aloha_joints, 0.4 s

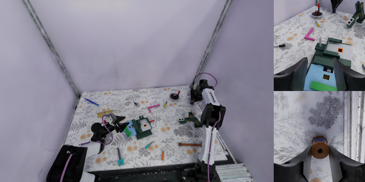R joints -21 146 134 -50 -7 -13, 546 -497 40, 49 -5 -87, -11 -99 0, 32. L joints -13 87 24 69 47 -5, 326 105 171, 51 -86 7, -86 -51 1, 47. Camera -95 53 879, 70 -5 -72, -9 -100 -2
[-0.228, 1.520, 0.418, 1.204, 0.813, -0.093, 0.54, -0.366, 2.554, 2.346, -0.871, -0.121, -0.224, 0.36]

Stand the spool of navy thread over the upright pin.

[-0.228, 1.520, 0.418, 1.204, 0.813, -0.093, 0.54, -0.366, 2.559, 2.369, -0.881, -0.121, -0.224, 0.00]
